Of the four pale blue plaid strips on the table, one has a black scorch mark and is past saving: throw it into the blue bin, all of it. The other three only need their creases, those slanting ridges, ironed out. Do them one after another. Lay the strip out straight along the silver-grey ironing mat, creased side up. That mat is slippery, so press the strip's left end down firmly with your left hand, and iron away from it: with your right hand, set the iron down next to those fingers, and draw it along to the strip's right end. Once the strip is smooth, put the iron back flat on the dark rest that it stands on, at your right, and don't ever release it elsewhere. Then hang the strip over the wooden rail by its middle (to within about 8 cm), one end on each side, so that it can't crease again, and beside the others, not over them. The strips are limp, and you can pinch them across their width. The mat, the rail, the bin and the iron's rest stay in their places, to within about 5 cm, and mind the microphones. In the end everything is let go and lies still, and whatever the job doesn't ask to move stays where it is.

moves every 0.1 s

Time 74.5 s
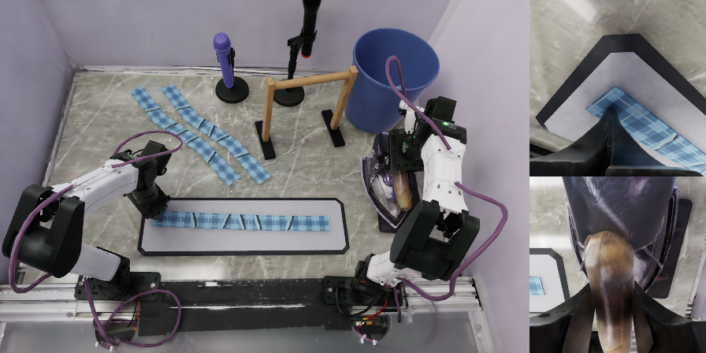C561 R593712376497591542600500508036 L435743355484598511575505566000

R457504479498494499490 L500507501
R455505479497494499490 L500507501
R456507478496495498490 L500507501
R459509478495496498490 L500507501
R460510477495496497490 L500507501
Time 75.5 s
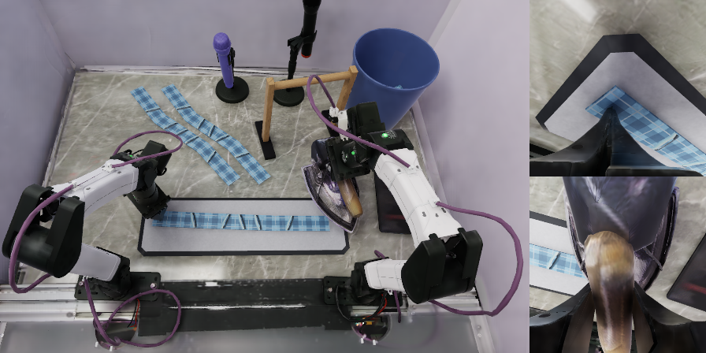C561 R553710369483590541594502535036 L435743355484598511575505566000

R468508484498498494490 L500507501
R468507486498498494490 L500507501
R469507488498498493490 L500507501
R469506492499498493490 L500507501
R468504496500498493490 L500507501
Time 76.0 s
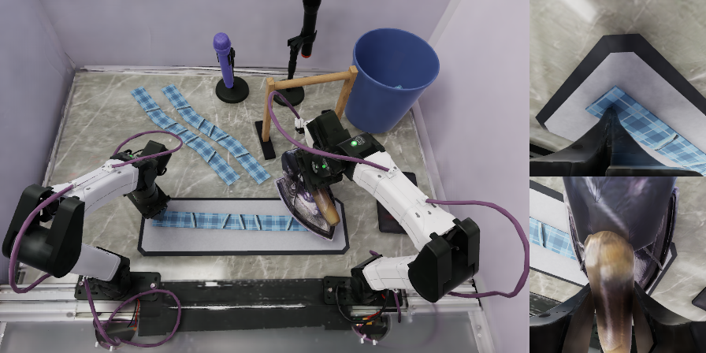C561 R535711362479591536588502547036 L435743355484598511575505566000

R467500499502499494490 L500507501
R466497501503498495490 L500507501
R465497501504498495490 L500507501
R465498502504498495490 L500507501
R464499502504497495490 L500507501
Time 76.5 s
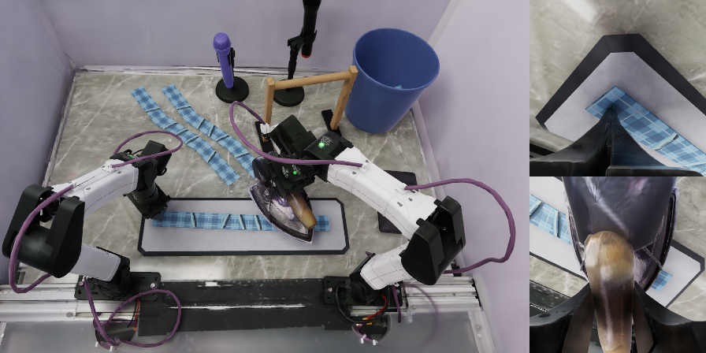C561 R518711358475591532583502556036 L435743355484598511575505566000

R463498502505497495490 L500507501
R464497503505497495490 L500507501
R463496503506497496490 L500507501
R463496503506497496490 L500507501
R464496503506497496490 L500507501
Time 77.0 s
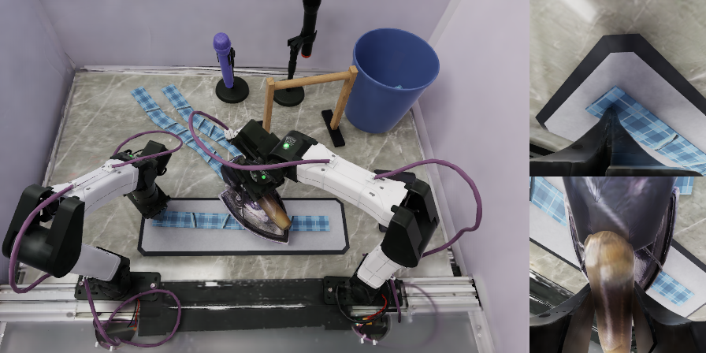C561 R500710355471591529575503566036 L435743355484598511575505566000

R464497503506496496490 L500507501
R464497502506496496490 L500507501
R466496502506496495490 L500507501
R465497501506496495490 L500507501
R466499500506496495490 L500507501
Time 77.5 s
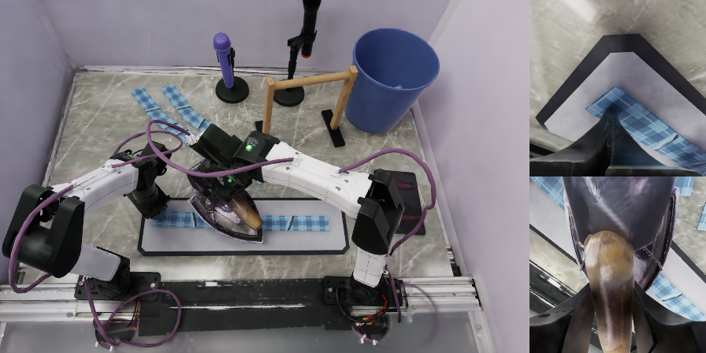C561 R481710353467591526567503574036 L435743355484598511575505566000

R468500500507496496490 L500507501
R480512500506498494490 L500507501
R490523501505500492490 L500507501
R504530504504502490490 L500507501
R511533507503503489490 L500507501
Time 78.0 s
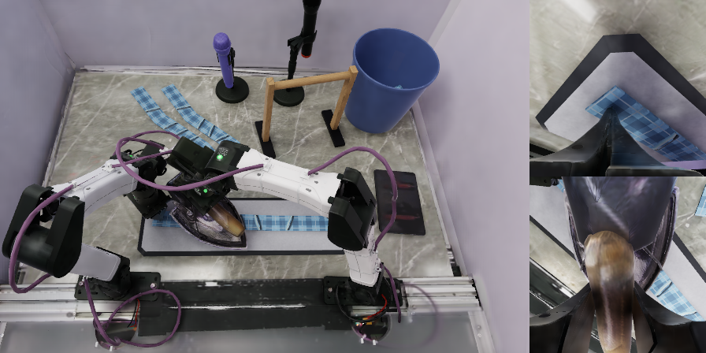C561 R470716349468592522562502579036 L435743355484598511575505566000

R516533508504504490490 L500507501
R520535507504504490490 L500507501
R528531506504503489490 L500507501
R535527506503504488490 L500507501
R540520505503503487490 L500507501
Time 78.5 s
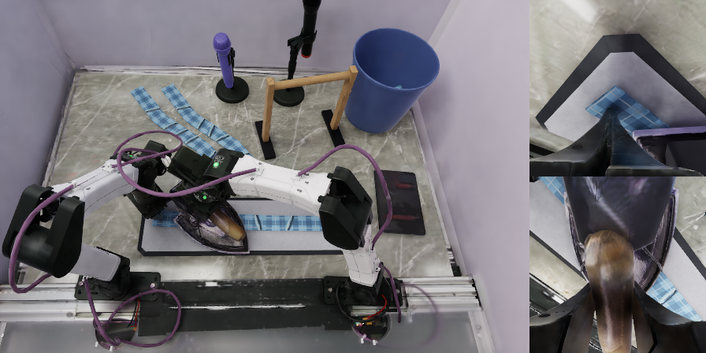C561 R471724349470593522562501579037 L435743355484598511575505566000

R546518503503503486490 L500507501
R557517501502503483490 L500507501
R566519500501503481490 L500507501
R579520498499502480490 L500507501
R574519498499502480490 L500507501
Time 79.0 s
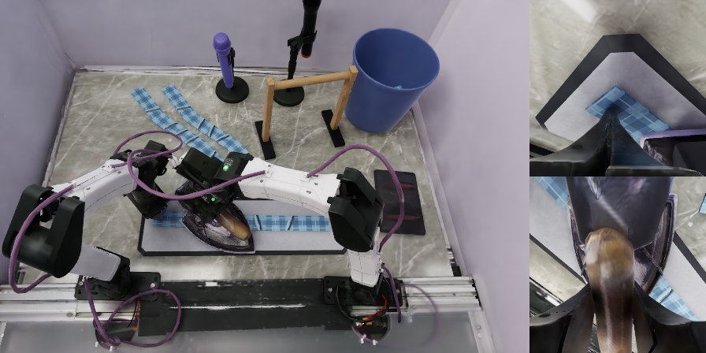C561 R475724350468592524562501579036 L435743355484598511575505566000

R581520496498500480490 L500507501
R569520496498499480490 L500507501
R571520493498498481490 L500507501
R578521492497497481490 L500507501
R572521492497497481490 L500507501
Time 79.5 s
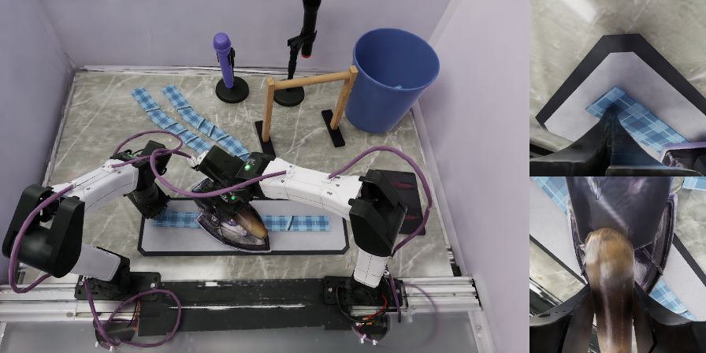C561 R486724350467592523561501579036 L435743355484598511575505566000

R579521490497497481490 L500507501
R579521490496497481490 L500507501
R570521489496497482490 L500507501
R575521488496496482490 L500507501
R578522487495496482490 L500507501
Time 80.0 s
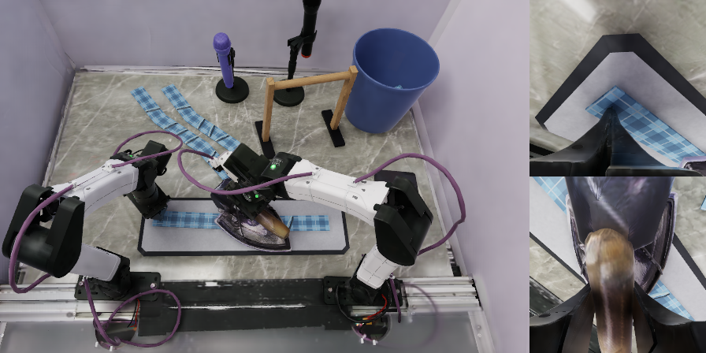C561 R498724350467592522558501581036 L435743355484598511575505566000

R569522486496496483490 L500507501
R574522485495496482490 L500507501
R574522485494495483490 L500507501
R579522483493494485490 L500507501
R571522483493495485490 L500507501
